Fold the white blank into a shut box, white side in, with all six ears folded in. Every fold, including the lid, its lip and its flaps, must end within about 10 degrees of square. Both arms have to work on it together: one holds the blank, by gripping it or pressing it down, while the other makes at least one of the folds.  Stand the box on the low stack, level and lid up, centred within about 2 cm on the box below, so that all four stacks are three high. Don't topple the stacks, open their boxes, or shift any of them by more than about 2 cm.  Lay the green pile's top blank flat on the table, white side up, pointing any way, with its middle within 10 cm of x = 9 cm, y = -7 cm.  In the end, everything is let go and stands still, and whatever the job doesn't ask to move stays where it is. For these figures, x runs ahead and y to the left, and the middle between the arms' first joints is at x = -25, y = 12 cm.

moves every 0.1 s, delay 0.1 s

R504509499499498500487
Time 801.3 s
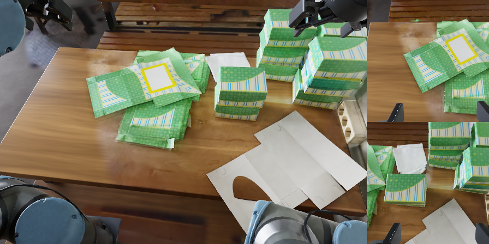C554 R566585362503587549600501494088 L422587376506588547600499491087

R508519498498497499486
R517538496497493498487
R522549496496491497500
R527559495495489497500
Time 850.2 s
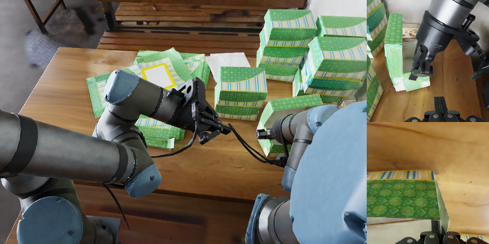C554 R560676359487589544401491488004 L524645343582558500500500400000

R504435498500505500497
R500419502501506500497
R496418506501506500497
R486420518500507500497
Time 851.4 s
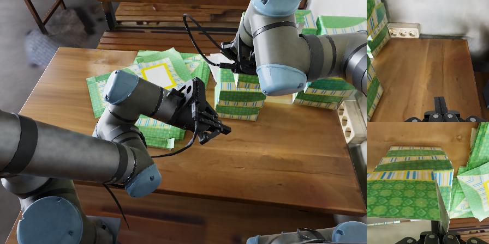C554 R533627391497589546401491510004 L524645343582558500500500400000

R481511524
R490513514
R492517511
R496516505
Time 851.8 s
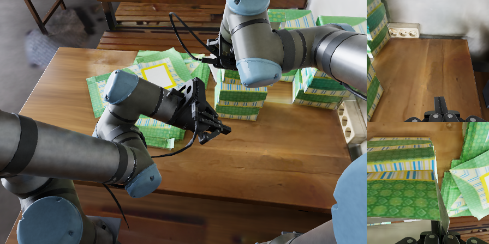C554 R527632399498589546401491513004 L524645343582558500500500400000

R498512502
R500505501
R500504501
R501502501
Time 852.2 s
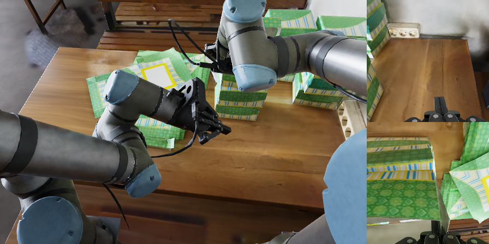C554 R526636400498589546401491513004 L524645343582558500500500400000

hold
hold
hold
R501501500500501500523 L494494503498498500526
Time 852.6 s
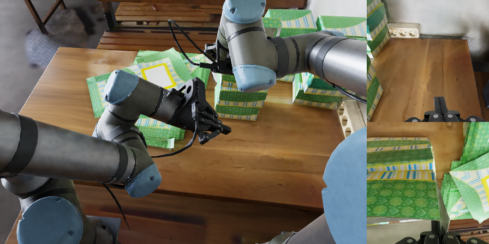C554 R526636400498589546401491513004 L524645343582558500500500400000

R500500500500501500523 L488488506495496500526
R500495497500501500523 L470484514491491500524
R500489494500500499511 L458485520488488499512
R500475487 L445489525486486499500
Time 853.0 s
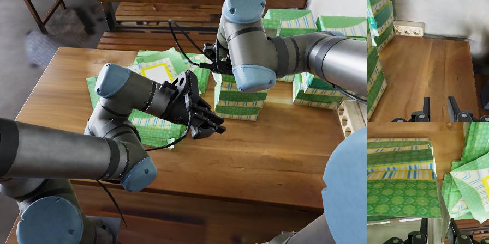C554 R526636399498589546401491514027 L518642346582558502507493401025

R500464483 L442493526485486499500
R501450474 L440496527485485500500
R502443468 L440497528485484499500
R507433474497500501474 L441498528485485499500
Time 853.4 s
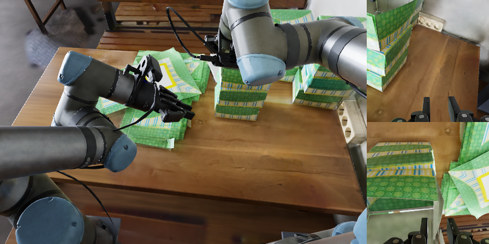C554 R526623392499589546401492514026 L497639356581558506525474407026

R511429484494499500474 L441500528485485498500
R518436504485498500474 L441501528485485498500
R520448514479498499490 L441502528485485498500
R523468537473498500500 L440504528485485498500
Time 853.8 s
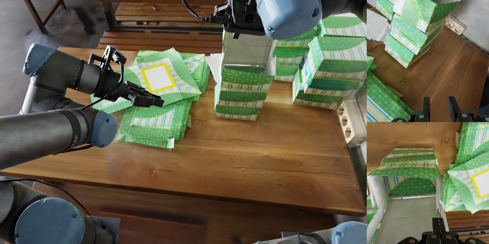C554 R531600388498594535401494513000 L475639366581558510541457420026

R523483550472497499500 L441504528485485498500
R522499562472497500500 L441506528485485498500
R520504563472497499500 L442506528486485497500
R514517546482499500500 L441509527486485497500
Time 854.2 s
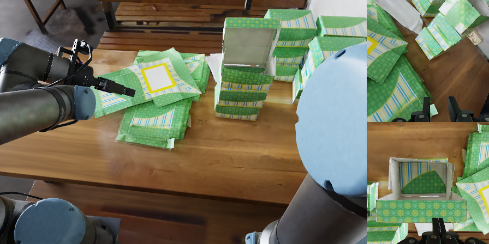C554 R538593403499600505401498511000 L456641375580558514552444436026

R509525529493499500500 L441510527485484497500
R503532502 L441511528485485497500
R500530492 L442512528485485497500
R498522479 L442515527486485496500
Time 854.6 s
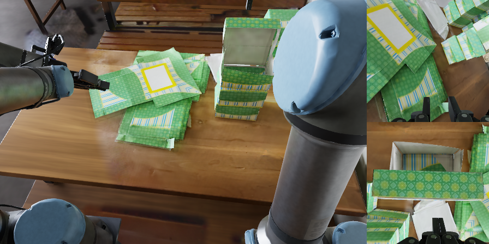C554 R542603415499599489400500510000 L432645386579558519561430462026

R497513477 L443516527485485496500
R497509474 L443520526485485496500
R497512475 L444521527485485496500
R496516474 L446529525486484496500
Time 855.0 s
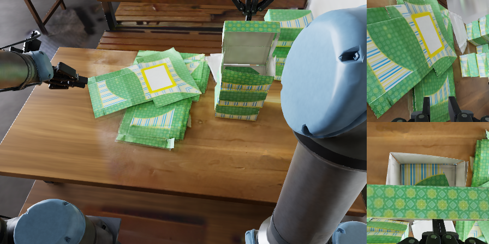C554 R541609407499599489400500510000 L412651396578559523562423487026

R496519475 L449532524486484495500
R496522476 L460536518487486496500
R497523478 L470536514489489496500
R497524481 L485530507492492497500
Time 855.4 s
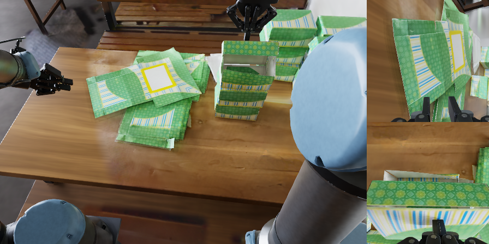C554 R540617398499599489400500510000 L395662404576559528558419512026

R498524483 L492524504495494498500
R498522487 L499511501497497499500
R498520488 L500506500
R498516491
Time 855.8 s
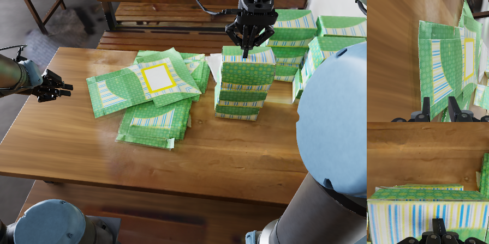C554 R540626393499599489400500510000 L392670405576559529555419521026

R498513492
R499507496
R499503497
hold
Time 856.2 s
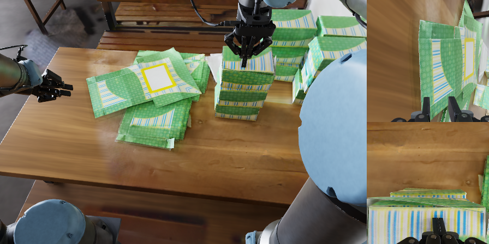C554 R539631390499599489400500510000 L392670405576559529555419522026

hold
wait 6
R501489499 L510514501
R501478498 L520529501
R509456493501500499500 L525538503
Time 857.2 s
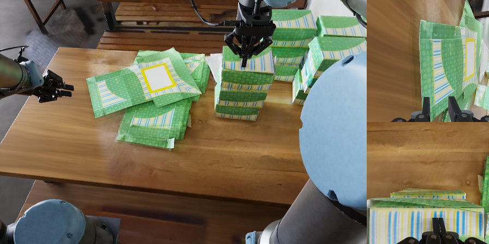C554 R539629390499599490400500510000 L393672405575559529555419521026

R515444489502500499500 L521536505
R528434483 L516527506
R534435481503499500500 L513519504
R543439478 L514508505
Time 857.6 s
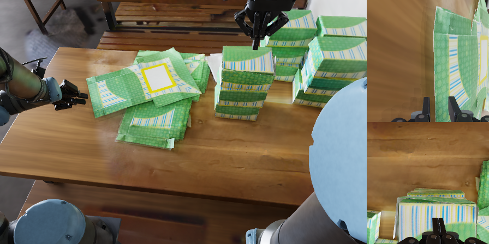C554 R545609385499600491400500510000 L401684407575559529555419521026

R545442476503499500500 L518505506
R550446474502500500500 L520501507
R552448473503500500500 L518501506
R555452473503500499500 L512500505
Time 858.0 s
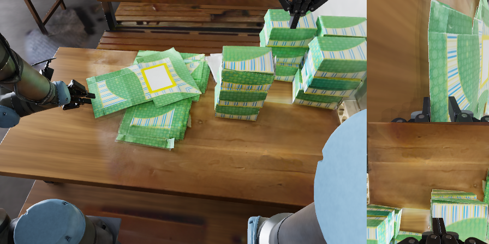C554 R562588376499600495400500509000 L407686409575559529555419521026

R556454472 L507500503
R551461475502499499500 L503500501500500500474
R545467478 L501500500500500500474
R531478485502500500500 L500500499500500500476
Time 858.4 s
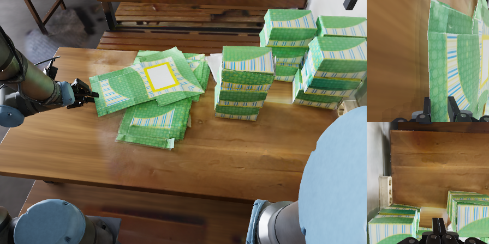C554 R581572367500600498400500508000 L409686410575559529555419521016

R523483489 L500500499500500500491
R510492495 L499493499500500500492
R505496497 L497485499500500500492
L498467500
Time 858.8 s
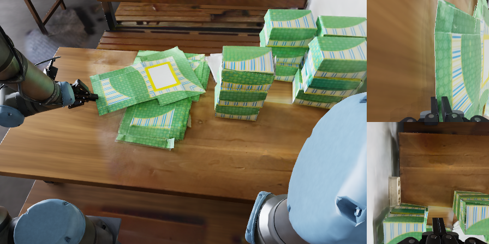C554 R588567363500600499400500508000 L409685410576559529555419522008

L501455501
L502465502
L501484501
hold
